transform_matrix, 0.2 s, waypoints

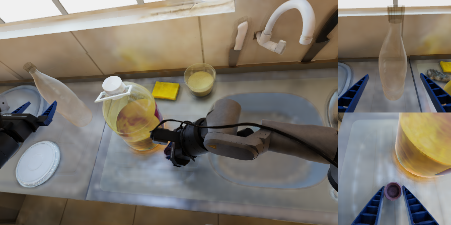R 351 168 42, 0 64 -77, 100 0 0, 35. L 432 567 232, 94 1 -34, 1 -100 0, 100. Camera 150 1 706, 46 24 -86, 11 -97 -21
right matrix: -0.002 1.000 0.001 0.351 0.767 0.001 0.642 0.168 0.642 0.002 -0.767 0.042; gripper: 0.035
left matrix: 0.339 0.007 0.941 0.432 0.002 -1.000 0.006 0.567 0.941 0.000 -0.339 0.232; gripper: 0.100

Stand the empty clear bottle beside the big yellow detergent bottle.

right matrix: -0.001 1.000 0.001 0.351 0.767 0.000 0.641 0.168 0.641 0.001 -0.767 0.042; gripper: 0.000
left matrix: 0.332 -0.001 0.943 0.446 0.006 -1.000 -0.003 0.567 0.943 0.007 -0.332 0.219; gripper: 0.101
